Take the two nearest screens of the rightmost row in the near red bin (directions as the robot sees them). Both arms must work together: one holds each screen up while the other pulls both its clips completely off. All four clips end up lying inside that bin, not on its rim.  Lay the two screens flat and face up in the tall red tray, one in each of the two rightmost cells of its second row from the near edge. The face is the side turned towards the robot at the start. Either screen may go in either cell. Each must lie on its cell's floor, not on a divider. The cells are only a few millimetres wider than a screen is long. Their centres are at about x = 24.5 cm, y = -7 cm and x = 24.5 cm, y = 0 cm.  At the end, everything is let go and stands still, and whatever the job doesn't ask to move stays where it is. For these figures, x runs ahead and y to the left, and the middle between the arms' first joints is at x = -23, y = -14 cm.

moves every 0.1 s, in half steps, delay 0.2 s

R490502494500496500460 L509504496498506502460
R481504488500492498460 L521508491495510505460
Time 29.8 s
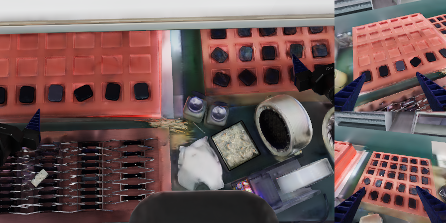C579 R584717326476555580596501528104e615692210 L423722297517559579597502477104e410694179

R476506483498488498460 L526510488493512506460
R476508483498488498467 L526508490495514503460
R480508484500490498480 L526508490495514503460
R476508485500490498492 L522510489495512505475
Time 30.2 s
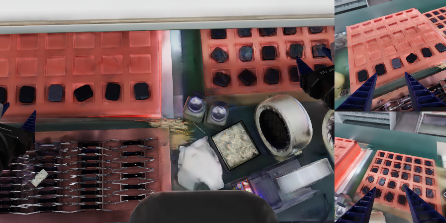C579 R579718324471556577594500535047e615692210 L428723295522562575595504469042e408692179

R478506484498490498500 L526510490495514505490
R476506483498488498500 L526510490493514506500
R478506482500488498500 L526508490493514506500
R478508482500490498500 L526508490495514505500
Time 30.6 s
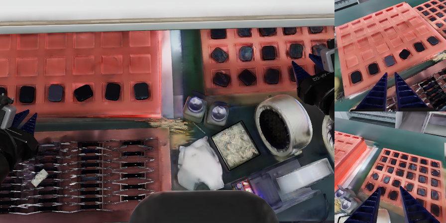C579 R575719321466557575591500542040e616691209 L433726292526566570592506460016e405691181

R478508484498490498500 L526510490495514505500
R476506483498488498500 L526510490495514505500
R478506484500488498500 L525508491495514505500
R476506485500490498500 L524508489495514505500
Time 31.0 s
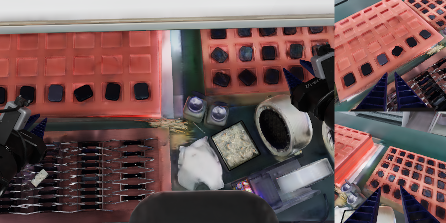C579 R570720317460558571587499549040e616690208 L438728290530570565587508451016e403690184

R476508483498490498500 L526508488495512505500
R476508483498488498500 L526510488495512505500
R478506482500488498500 L526508488495514505500
R478506484500490498500 L524508489495514505500
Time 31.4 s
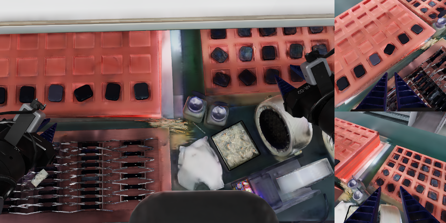C579 R565722314455559568583499556040e617689208 L443729288533573559582509443016e400689187

R478508482498490498500 L524508489495514503500
R478506482498488498500 L524510487495514503500
R476506485500488498500 L524510487493512506500
R476506485500490498500 L524510487493512506500
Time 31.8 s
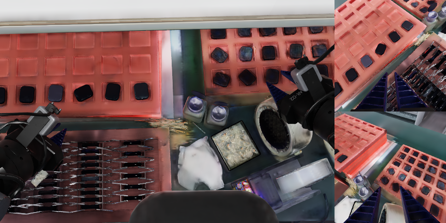C579 R560723311451560563578499562040e617689208 L448731285536577553576509435016e398688191

R476504483500490498500 L524508489495514505500
R476504485500488498500 L522508487495514505500
R476506485498488498500 L523508485495512505500
R476506485498490498500 L523508485495512505500
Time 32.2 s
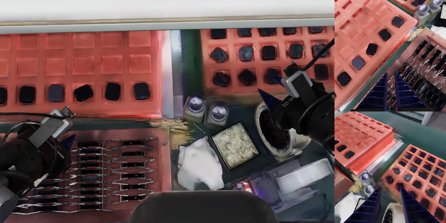C579 R555724308447560559573498568040e618688208 L453733282538581546569508428016e397688196

R478506484500490498500 L524508487495514505500
R476504485500488498500 L522510487497514505500
R476504485500488498500 L521510485497512503500
R476504485500488498500 L523510483495512503500
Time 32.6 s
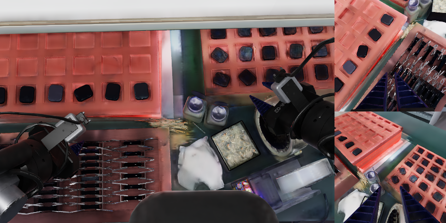C579 R551725305443562555568498573040e618688209 L458735279539583540562508422016e396688200

R476506483498488498500 L523508485495512505500
R476506485500488498500 L521508485495512505500
R478506484500490498500 L521508483495512505500
R476504483498490500500 L521508483495512505500
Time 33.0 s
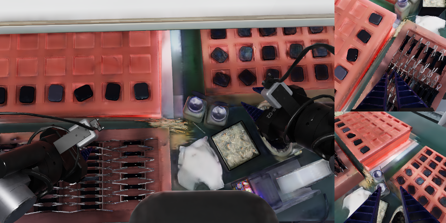C579 R546726302440563549562498578040e618688211 L462737276539586533555507417016e396689205

R476504483500488498500 L521508485495512505500
R478506484500488498500 L521510485495512505500
R478506484500488498500 L521510483495512503500
R478506484498490498500 L519510484495512503500
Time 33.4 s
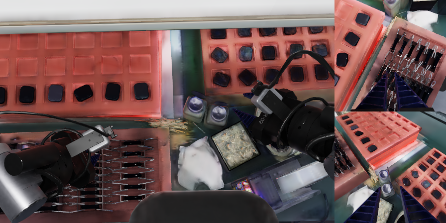C579 R541727298436563544556498583040e618688213 L466739272538589526547505412016e397690210

R478506484498490498500 L519510484495512505500
R476504485500488498500 L521508483495512505500
R476504485500488498500 L521508483495512503500
R476504485500488498500 L519510484495512503500
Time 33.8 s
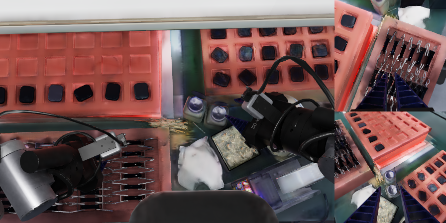C579 R537728295434564539549498587040e618689215 L470741268538591519540503408016e398692215

R476506483500488498500 L518510482495512505500
R476506483498490500500 L518510482497512505500
R474504483498490500500 L518510482497512503500e500494529
R476504485500488498500 L518510480495512503500e499490533
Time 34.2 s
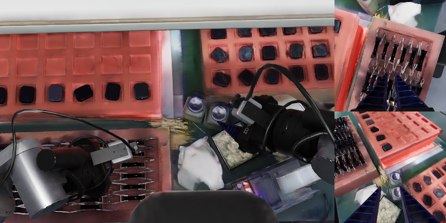C579 R532730292432565533542498591040e617689218 L474743264536592513532501405016e400693220

R476504485500488498500 L514510481495512505500
R476506485500490498500 L516510480495512505500
R476506485500490500500 L516510480495512505500
R476504485500488500500 L514510481495512505500e505492532
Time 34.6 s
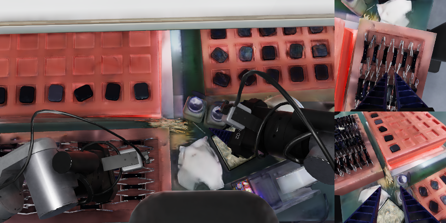C579 R527731289430566527535499594040e616690220 L478745260534594506523498403016e401693226

R476506485498488498500 L514510481495512505500e501488534
R476506485498490498500 L512512479495512505500
R476506485500490498500 L511512477495512503500
R478506484500488498500 L512510479495512503500
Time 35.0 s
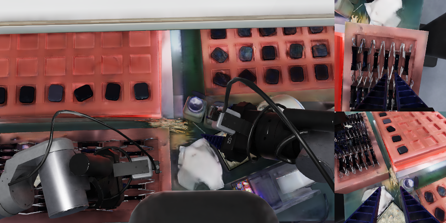C579 R523732286429567522529499596040e614691223 L480747256532595501516496401016e403693231

R479504486500488500500 L512510481495510505500e507490531
R483504489500492500500 L511508483497508503500e503484532
R485504489498494498500 L505506487498508502500
R490502494 L502504491
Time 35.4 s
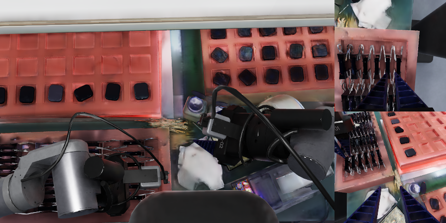C579 R518733283428567516521499598040e613693226 L483749251529596495508492401016e406693235

R493502497500498500500 L503504495498502502500
R493502495500496500500 L503504495498504502500e501486522
R493502495 L505504493e499482525
R491502496500496500500 L503504493498504502500
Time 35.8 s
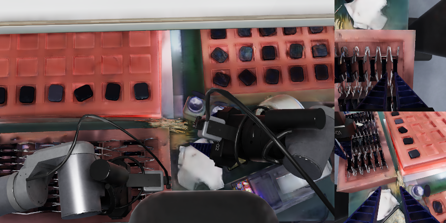C579 R517733281428568513518500598040e612693227 L484750249528596492505491401016e406692238

R490504494 L505504493
R493502495500496498500 L503504495498504502500
R497500497 Le501492512
Le498490511
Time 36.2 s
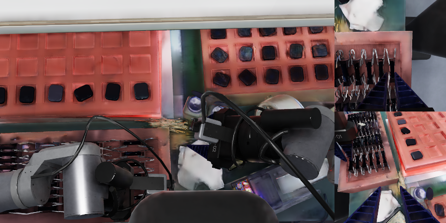C579 R515734280428568511516500599040e611694228 L485751248526596491503490401016e407691241

hold
hold
hold
L501508496504500499500
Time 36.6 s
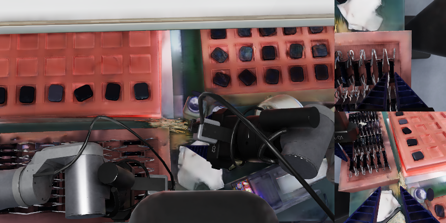C579 R515733280428568511515500599040e611694229 L485751248526596491502490401016e407691241

L501516494508500500500
L501518487
L502516491502502500500
L501510496
L499510496
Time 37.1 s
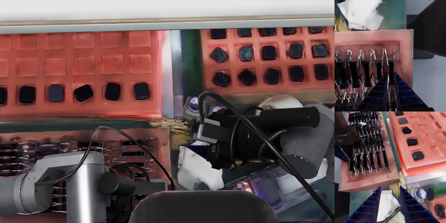C579 R515733280428568511515500599040e611694229 L485754247526596495502494400016e406691240

L500510500e495492503
L500512498e495492503
L500510500
L500510500
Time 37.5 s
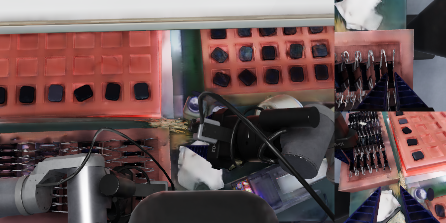C579 R515733280428568511515500599040e611694229 L485756247526596495501494400016e406691239

L500510500
L500508498
L500504498
hold
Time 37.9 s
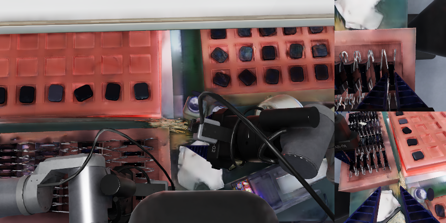C579 R515733280428568511515500599040e611694229 L485758247526596495502494400016e406691239

hold
hold
R493500497501498504500 L500502500500500500484
R489502494501498506500 L500502500500500500484
R488504492499498506500 L500500500500500500492
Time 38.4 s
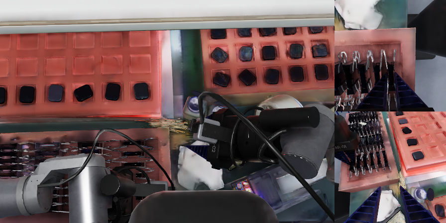C579 R514733280427568511514500599040e611694229 L485758247526596495501494400009e406691239

R488504492499496506500 L500500500500500500492
R489502494499496506500 L500488500498500500492
R489502494501496506500 L500478500
R488502492501496506500 L503470503500500498492
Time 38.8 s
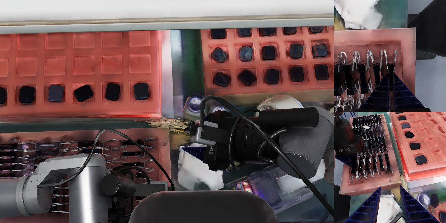C579 R512733279424564509512501599040e610695228 L485758246525596493501493400009e406691240

R488504490500496508500 L502470502498500498492
R486504493500496508500 L501470504
R489504494499498506500 L501470506498500500492
R488502492499498506500 L501470504
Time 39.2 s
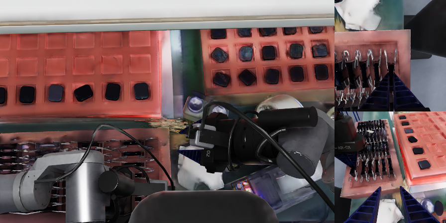C579 R509734277420560507509500600040e609696226 L485752246526596492502491400009e406689242

R488502492499496506500 L502470508500500498492
R488502492501496506500 L501472512501500494492e484470512
R489502494501496506500 L498476521502498491492e479466507
R486502493499496506500 L497482525502500491492
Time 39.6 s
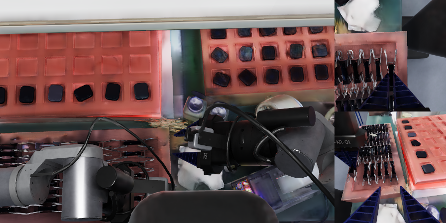C579 R506734276418557505506500600040e608698226 L485747247527596490502489401009e405687244

R487504495499498506500 L498488527504500491492
R489502494501496506500 L496492529504498489492
R488504492501496506500 L496494528504498489492
R487504495499498506500 L496496528504498489492
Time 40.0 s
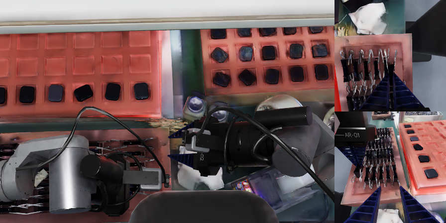C579 R504734275415553502503500600040e606699225 L484744252535594492501491400009e400681242

R488504492499498506500 L495496526502498489492
R489504494501496506500 L494494528502498489492
R488504492499496506500e501498504 L496494529504498489492
R487504495e503496505 L496496529504498489492
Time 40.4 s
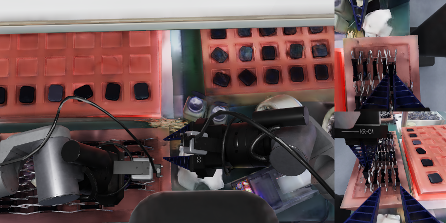C579 R501735273413549500500500600040e605700225 L484743258542591494501493400009e396678238

R489504498501498504500 L496496528504498489492
R489504498 L496496529504498489492
R487506499500498502500 L498496527504498489492
R487506499 L496496529505498487492
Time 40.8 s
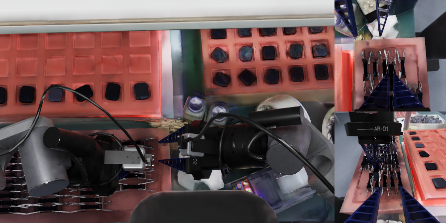C579 R498735272411546499499501600040e604701225 L483742264550587497501496400009e393675235

R488506501 L496496529505498487492
R488506501 L496498529503496487492
R488506501 L498496527503498487492
R492504502e506494509 L496498517503498493492
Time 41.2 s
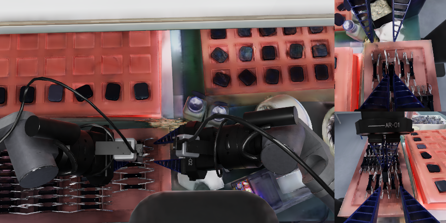C579 R495736272411546498498501600040e603702226 L483741270558582500502499400009e391674232

R490506500e505494511 L497498507
R488510501
R486508501 Le503510497
R492504502 Le503510497
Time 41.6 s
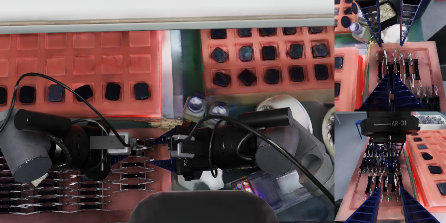C579 R493738272411546498498501600040e602702227 L482741272560580502503500400009e391674230

R494504501 L504498499
R492504502
R490504502e505494511
R492504502e507492513
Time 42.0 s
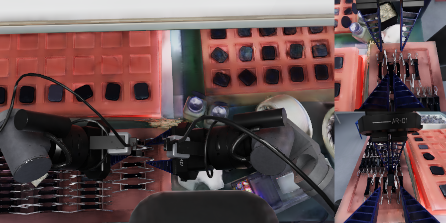C579 R491739272411546498498501600040e601702228 L482741272560580502503500400009e391674230

R494506501
R496504501
hold
hold
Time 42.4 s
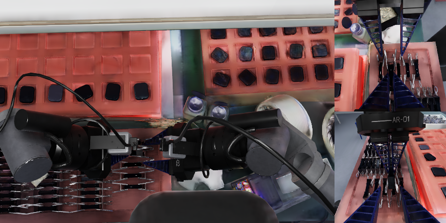C579 R490739272411546498498501600040e601702230 L482741272560580502503501400009e391675230

hold
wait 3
R500500500500500502461
R500500500500500502461
R502502500500500500476
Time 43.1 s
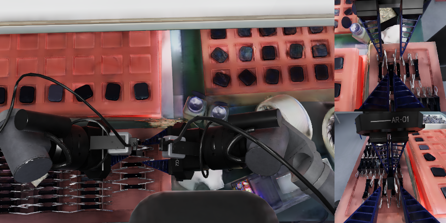C579 R489739272411545498498500600025e601702230 L482741272560580502503500400009e391675230

R500502500500500500488
R500502500500500500488
R500500500500500500488
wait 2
R512496499
R522492499
R526492498 L497502503
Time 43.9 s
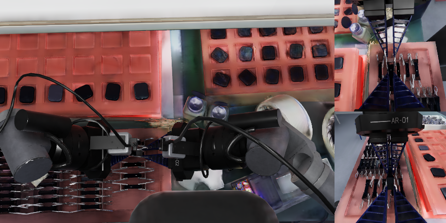C579 R490739272411545498498500600014e602701229 L483741271561579502503500400009e391675230

R526492496 L497502503
R517496486502500498490 L498502511499500513492
R512500479 L498504521498500527492
R506502472e519486492 L504502526500502529492
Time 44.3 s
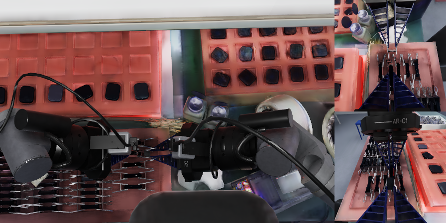C579 R495738271411546498498500600014e605699227 L481742272557582502503499400009e393675233

R504506472500500498490e518486496 L501502524500504529492
R502506471499500496490 L501502514481462516492
R500504473 L505498505464420504492
R498504472500498498490 L500500500459408499492
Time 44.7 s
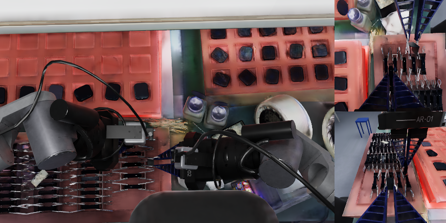C579 R496739266412547499498500600014e608697225 L481742276541591501509497400009e398678243

R496506472501498496490 L502500500459408499492
R492504473 L500502498457408499492e513534485
R488504472 L502500500458408497492e513536483
R484504475500500498490e498502498 L502502500458406497492
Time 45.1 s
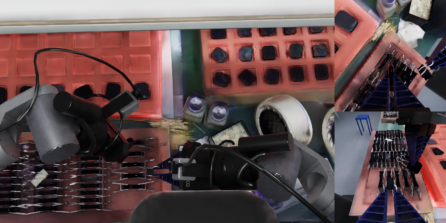C579 R495740260413550498498499600014e609698223 L481742277540592501575468442009e401682243

R482502475e496504501 L500502500459406499492
R483500477 L500502498459408499492
R481502480500500498490 L502500498459408499492
R479504480 L502500500457408499492
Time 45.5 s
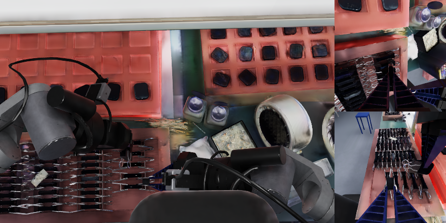C579 R492742256414551498498499600014e607699221 L481742277541591501590460517009e403687239

R477502478 L502500500459408499492
R477502478 L500500498459408499492e513530475
R477502480500498498490 L501500496458408497492e513528475
R478502482 L502500500458406497492
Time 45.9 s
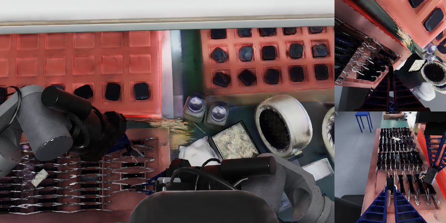C579 R488743252415552499498499600014e604702220 L481743277540592501553476581009e404692235

R476500483 L502500498459408499492
R476502483 L503500497477450499492
R477504480 L503500497496490499492
R480508482500500498490 Le489486505
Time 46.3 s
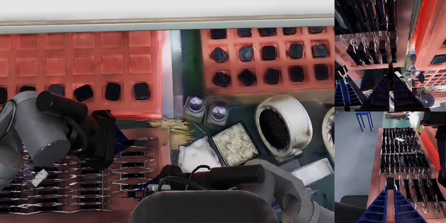C579 R484744248415553498497499600014e600705218 L481743277541591501497501600009e406696232

R480512482 Le485484507
R480514484
R483518487
R486520491
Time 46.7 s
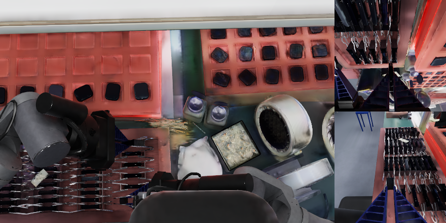C579 R480746245416554498497499600014e596707216 L481743277541591501497501600009e405695232

R489522494
R493524497
R496520499
R496516499 Le491488506
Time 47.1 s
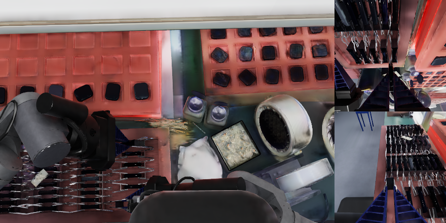C579 R478751244416554498497499600014e594709215 L481743277541591501497500600009e405694232

R496508499 Le491488506
R498506498
R498506498
R498508498
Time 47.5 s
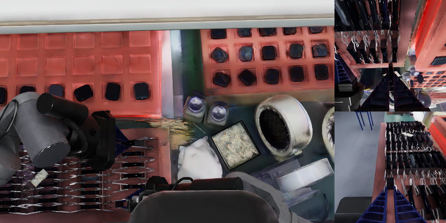C579 R477753244416554498497499600014e594709215 L481743277541591501497500600009e404693233

R496508499
R496508499
R496506501
R498502500
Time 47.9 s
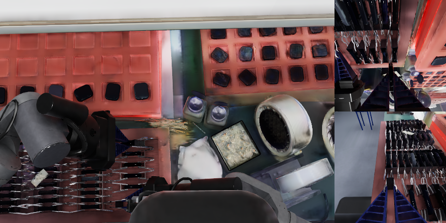C579 R477755244416554498497499600014e593709215 L481743277541591501497500600009e404693233

hold
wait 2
R498498500500500500516
R498498500500500498516
R498498500500500498513
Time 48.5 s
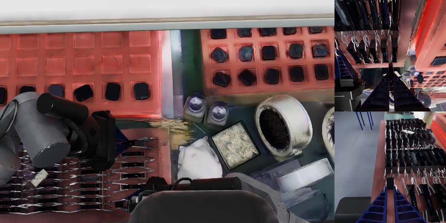C579 R477756244416554498497500600016e593709215 L481743277541591501497500600009e404693233

hold
hold
hold
hold
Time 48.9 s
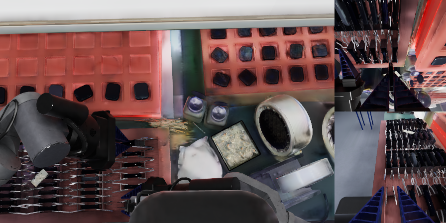C579 R477756244416554498497500600029e593709215 L481743277541591501497500600009e404693233

R524464507
R548428514502500498500
R559438528503500493500
R556460533502500491500
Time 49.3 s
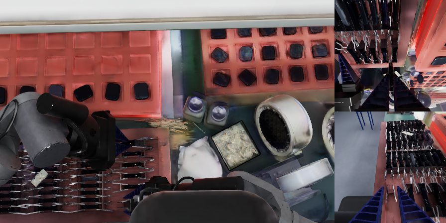C579 R482749245417555498497500600029e597707216 L481743277541591501497500600009e404693233

R558474539502500489500
R534484523501500494500
R524482536503502493500
R527474547500500490500
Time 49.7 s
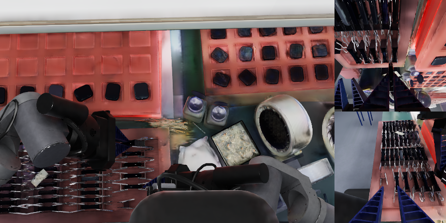C579 R491742251420560498497500600029e603702223 L481743277541591501497500600009e404693233

R527472558502500489500
R517474560502500489500
R512474565502502489500
R506482544503502493500
